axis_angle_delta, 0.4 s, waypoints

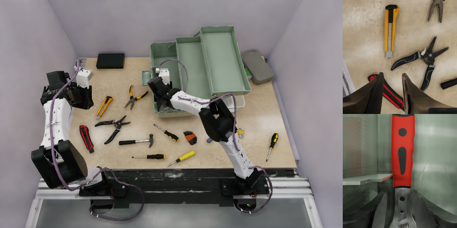R 465 51 54, 77 7 -64, 7 -100 -1, 35. L 337 377 184, 61 -17 -77, -27 -96 0, 28. Camera -161 15 972, 48 -1 -88, -1 -100 0

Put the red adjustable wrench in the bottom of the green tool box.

right position: -1.0 -0.8 6.5; rotation: -0.30 0.76 0.58 1.6; gripper: 3.8
left position: 0.0 0.0 0.0; gripper: 2.8
